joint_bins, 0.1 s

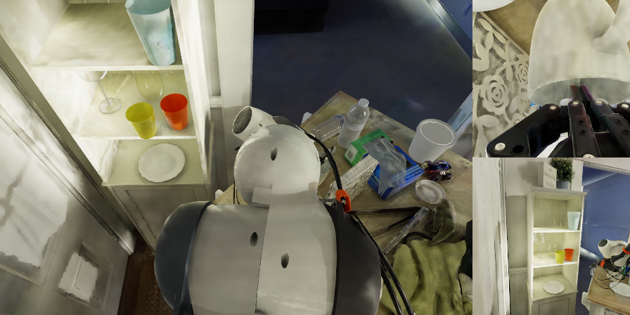R joints -14 31 -7 -105 -63 138 115, 618 -349 180, 5 -71 -70, 100 8 -1, 7. Camera 135 -20 922, 58 -9 -81, -16 -99 0

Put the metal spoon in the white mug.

128 128 128 128 128 128 128 1
